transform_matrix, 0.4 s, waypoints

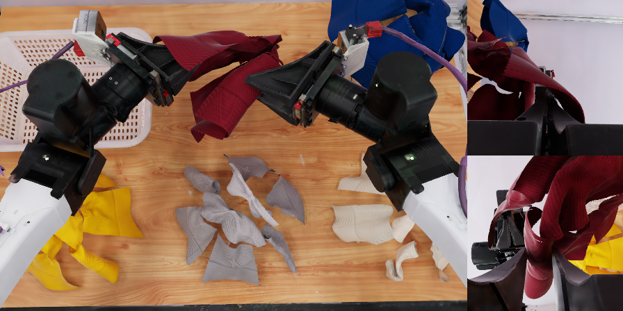R 405 -39 317, 59 78 -18, -8 -17 -98, 28. L 439 47 349, 74 -67 -5, 4 -2 100, 0. Camera 149 1 823, 28 0 -96, -2 -100 0
right matrix: 0.801 -0.079 0.593 0.405 -0.597 -0.167 0.785 -0.039 0.037 -0.983 -0.181 0.317; gripper: 0.028
left matrix: 0.666 0.043 0.745 0.439 0.746 -0.021 -0.666 0.047 -0.013 0.999 -0.046 0.349; gripper: 0.000

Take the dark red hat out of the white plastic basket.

right matrix: 0.806 -0.088 0.585 0.406 -0.591 -0.175 0.788 -0.039 0.033 -0.981 -0.193 0.313; gripper: 0.000
left matrix: 0.665 0.019 0.746 0.439 0.746 -0.005 -0.666 0.048 -0.009 1.000 -0.017 0.358
